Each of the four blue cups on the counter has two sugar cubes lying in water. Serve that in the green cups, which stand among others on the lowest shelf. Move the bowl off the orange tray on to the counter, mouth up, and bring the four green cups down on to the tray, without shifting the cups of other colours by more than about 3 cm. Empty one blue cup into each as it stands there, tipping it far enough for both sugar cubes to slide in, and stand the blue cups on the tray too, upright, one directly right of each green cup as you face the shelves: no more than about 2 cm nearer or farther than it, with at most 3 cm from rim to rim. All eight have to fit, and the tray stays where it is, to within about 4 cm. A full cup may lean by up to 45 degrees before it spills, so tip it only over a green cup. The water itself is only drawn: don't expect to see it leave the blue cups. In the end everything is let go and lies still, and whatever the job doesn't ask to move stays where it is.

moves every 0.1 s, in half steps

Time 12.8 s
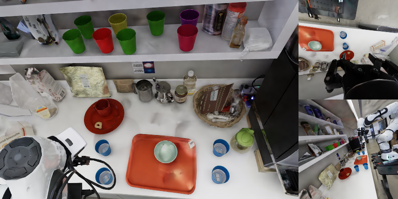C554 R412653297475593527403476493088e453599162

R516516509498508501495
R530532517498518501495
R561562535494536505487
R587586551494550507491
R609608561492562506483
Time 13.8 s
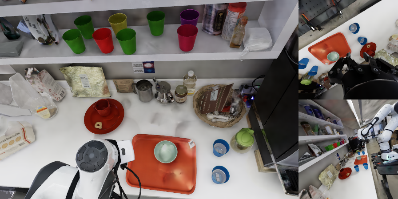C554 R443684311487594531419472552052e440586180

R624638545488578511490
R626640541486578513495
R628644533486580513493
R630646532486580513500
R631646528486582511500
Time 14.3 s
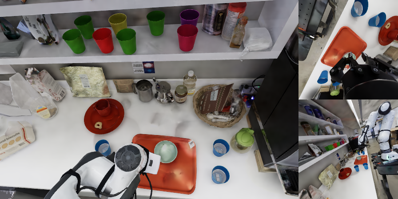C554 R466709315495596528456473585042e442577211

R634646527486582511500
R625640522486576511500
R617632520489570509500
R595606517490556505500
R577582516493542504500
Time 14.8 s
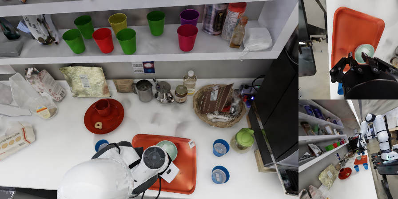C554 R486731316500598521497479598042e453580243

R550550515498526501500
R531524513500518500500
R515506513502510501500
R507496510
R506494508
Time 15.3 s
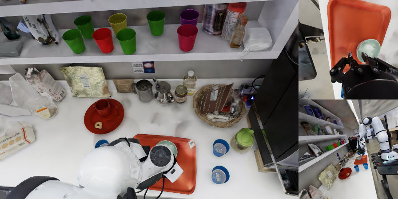C554 R490737317501598520505480598042e457583251

R505494506
R505494504
R503496503
hold
hold
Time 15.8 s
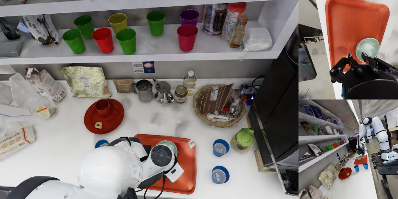C554 R491736318501598520507480598042e457583251

hold
hold
R499514504
R498532508
R500554513
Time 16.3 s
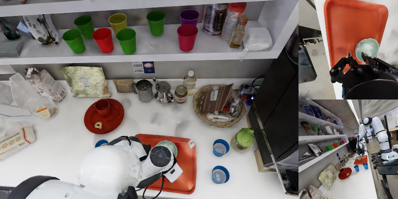C554 R490737319501598521509479597042e458584252

R503574518
R507578519498494499500
R509576519498494499500
R508556515
R507536510
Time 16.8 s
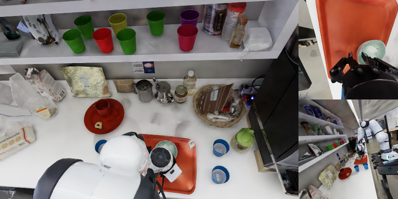C554 R490746321501598521509479597042e465590260

R506520508
R503510505
R503506503
R502506501
R502506499
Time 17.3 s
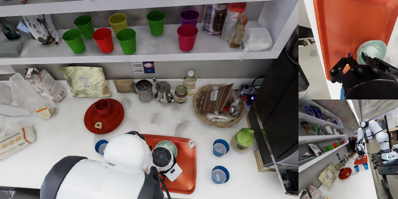C554 R490748322501598521507479597042e466591262

R502506499
R502506501
hold
hold
hold
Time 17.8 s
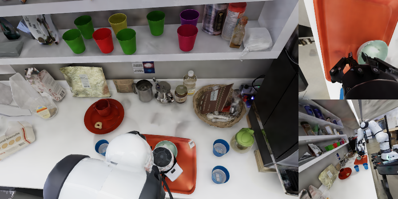C554 R490749322501598521506479598042e467592263

hold
hold
R501498498500500500460
R501498498500500500460
R501498498500500500460
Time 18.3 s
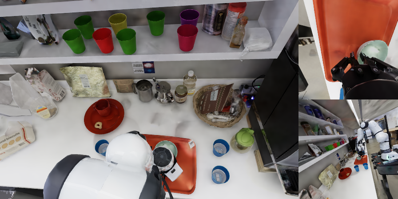C554 R491749322501598521506479598029e467592263

R500498500500500500471
R500498500500500500480
R500498500500500500490
R497500497498500499493
R497500497498500499493
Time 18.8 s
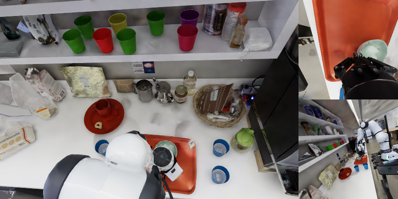C554 R491749322502598521506479598007e466592263

R497478497498500499493
R497458497
R504426516499494502493
R512398531499488504493
R530408569501476504493
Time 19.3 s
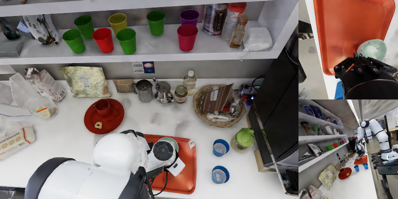C554 R494742326502598521501479598007e461589261

R545428603501466504493
R560460628499456504493
R577490642498450501493
R588512649496448501493
R593528652494446500493
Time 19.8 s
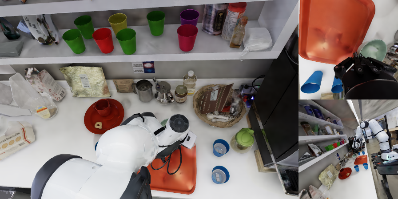C554 R503732349495597523475477594006e462591263

R592534642494450500493
R584534631494452498493
R567530605496462499493
R550524584496470499493
R533518551496480501493
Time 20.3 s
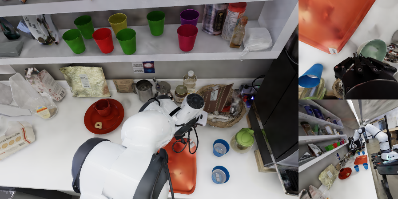C554 R515735368491598520454478586006e470603275

R519512528496488501493
R511508512496492501493
R505504504496494501493
R504502499496496501493
R503502497
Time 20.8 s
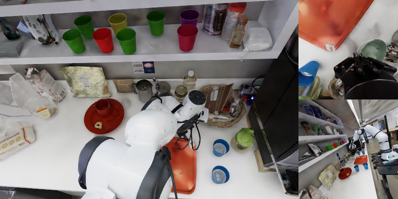C554 R517736372490598519450479584006e471607277

R503502497
R502502499
hold
hold
hold
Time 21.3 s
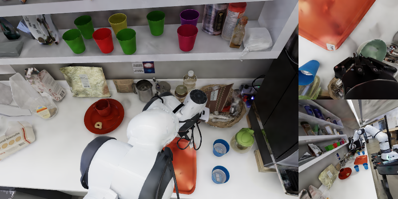C554 R517736372489598518449479583006e472607277

hold
hold
hold
hold
hold
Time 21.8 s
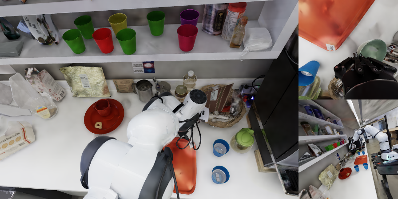C554 R517736372489598518450479584006e472608278

R501520498
R501540498
R500554500
R503562503
R506554508
R507544510
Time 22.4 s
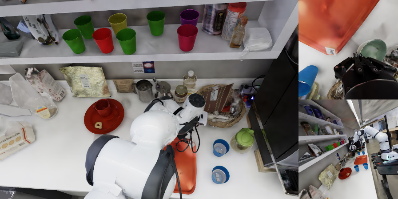C554 R516744370489598515450481584006e473611280

R509526513507500498493
R507512512507500498493
R507502510507500498493
R505498510507498498493
R506500508507498498493
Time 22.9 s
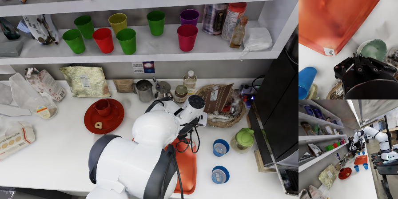C554 R517747371489598515450481584006e474613281

R504500507506498500493
R503502505
hold
hold
hold
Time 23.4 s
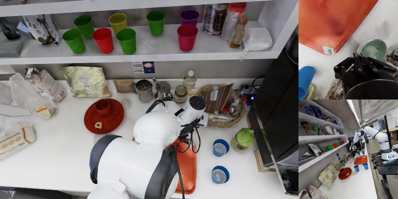C554 R518747372489598518449479584006e475613281

hold
hold
hold
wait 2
R501498498498502499529
R501498498498502499529
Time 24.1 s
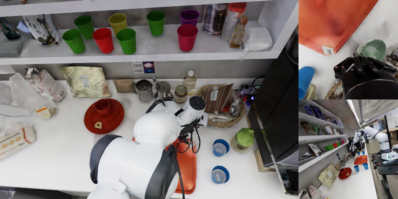C554 R517747372489598518449479583007e475613281

R501498498498502499528
R501498498498502499518
R501498498498502499509
hold
hold
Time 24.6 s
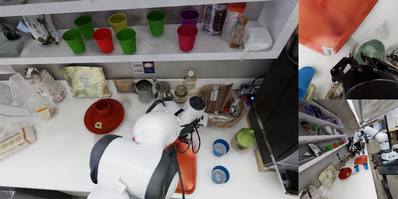C554 R517747372489598518449479584035e475613281

hold
hold
hold
hold
hold
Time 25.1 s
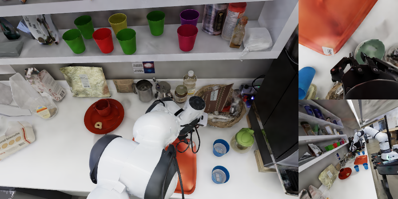C554 R517747372489598518450479584035e474613281

R502476494
R505454489
R505414485501500502500
R500380477501502504500
R483348478502512513500
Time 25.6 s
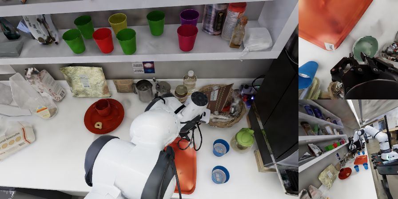C554 R519737373489597520451478585035e473608278

R468330480503522520500
R449322489507532527500
R438322497509540532500
R426330503513548539505
R419336507516556546505
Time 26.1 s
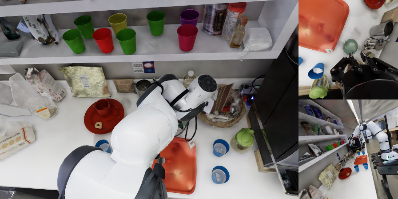C554 R512704375479593529477466591038e467594265

R411346513516562551511
R408354517518566553507
R405360518517568555512
R405364520519568556507
R406366520520570554512
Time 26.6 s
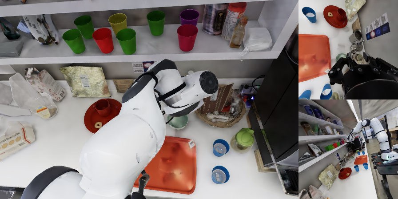C554 R497675382466579552530457585054e461585252

R413366520520572552507
R413368520518572551512
R415368519518574551506
R418368518518574553512
R420368518518574553507
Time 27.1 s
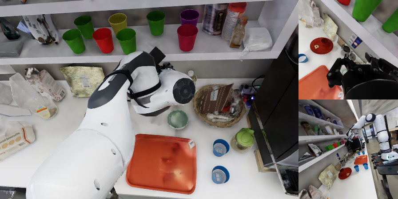C554 R481648389472559576577466554069e452579240

R422370517518572553513
R424370517516572553509
R433382516515568548511
R439394515514562544505
R454420514513550535506
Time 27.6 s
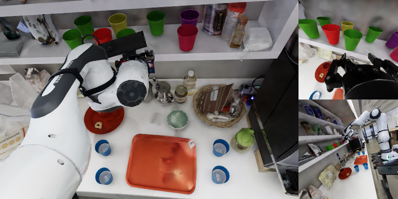C554 R467624394492544589599490514086e445577232

R471440514511538528500
R490466512506524516500
R503484511502514509500
R510494509501508502500
R510498507
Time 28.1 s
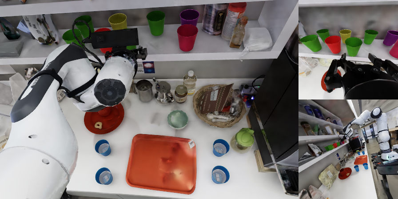C554 R463618394498541591600500502087e444576231

R510500507
R508502507
R506502508
R504502507
R502502507
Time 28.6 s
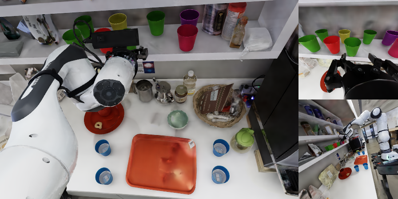C554 R464619394500541591600500500087e444577232

R502500507
R501498504
R501498502
hold
hold
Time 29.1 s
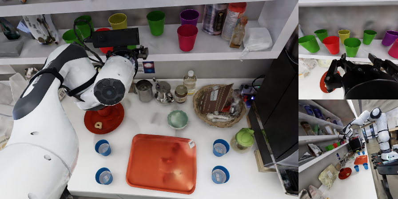C554 R464619395500541591600500500087e444577233

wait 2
R486504513
R474506526
R474514559
R483520587
R495522594
R501522594
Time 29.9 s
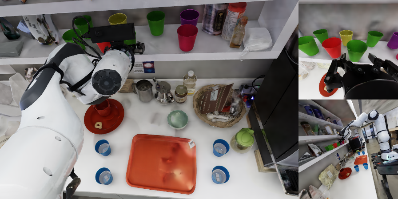C554 R461620403500541591600499501087e445578240

R503514568
R500506542
R500498521
R498492508
R496492501
